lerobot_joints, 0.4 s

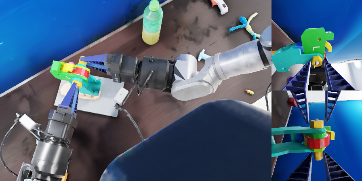R joints -51 -53 86 -91 103 41 -16, 459 -23 200, 60 80 0, 0 1 100, 28. L joints 3 22 -18 -106 115 23 100, 405 35 201, 74 -68 0, -2 -2 100, 35. Camera 136 6 878, 25 -15 -96, -52 -85 0
{"right_j1.pos": -50.6, "right_j2.pos": -52.7, "right_j3.pos": 86.5, "right_j4.pos": -90.9, "right_j5.pos": 103.4, "right_j6.pos": 41.3, "right_j7.pos": -16.5, "right_grip.pos": 28, "left_j1.pos": 3.3, "left_j2.pos": 22.5, "left_j3.pos": -17.9, "left_j4.pos": -105.8, "left_j5.pos": 114.8, "left_j6.pos": 23.4, "left_j7.pos": 100.4, "left_grip.pos": 34}

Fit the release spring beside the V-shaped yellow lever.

{"right_j1.pos": -49.7, "right_j2.pos": -54.2, "right_j3.pos": 86.6, "right_j4.pos": -92.7, "right_j5.pos": 103.2, "right_j6.pos": 41.8, "right_j7.pos": -17.1, "right_grip.pos": 28, "left_j1.pos": 5.1, "left_j2.pos": 23.0, "left_j3.pos": -17.1, "left_j4.pos": -107.0, "left_j5.pos": 115.6, "left_j6.pos": 24.8, "left_j7.pos": 101.0, "left_grip.pos": 40}
